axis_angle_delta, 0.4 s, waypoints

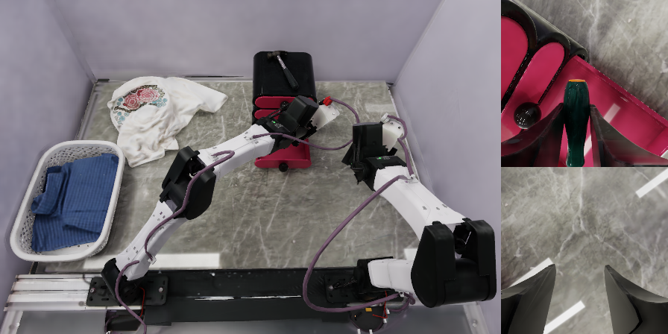R 328 -342 110, 62 -45 -65, -59 -81 0, 56. L 454 -166 102, 64 -49 -60, -76 -54 -38, 28. Camera -124 9 860, 50 -3 -86, -2 -100 2

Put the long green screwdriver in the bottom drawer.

right position: 0.0 0.0 0.0; rotation: 0.03 0.99 0.11 0.1; gripper: 5.6
left position: 1.2 0.7 1.0; rotation: 0.38 -0.76 0.52 2.0; gripper: 0.0
